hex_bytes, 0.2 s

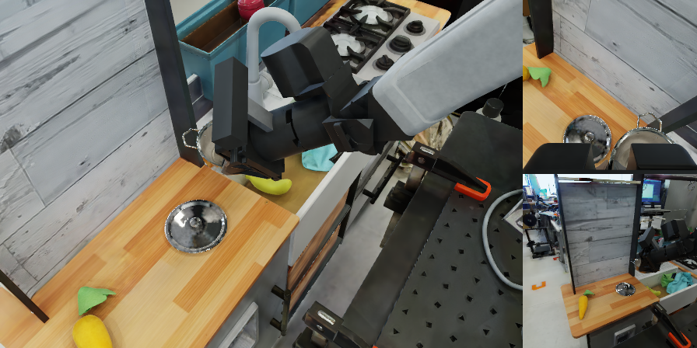R -42 470 386, -81 57 16, 0 -28 96, 5. Camera 603, 0 78 62, 100 0 0

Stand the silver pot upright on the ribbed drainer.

70B8DA7B382D8097F2FFF
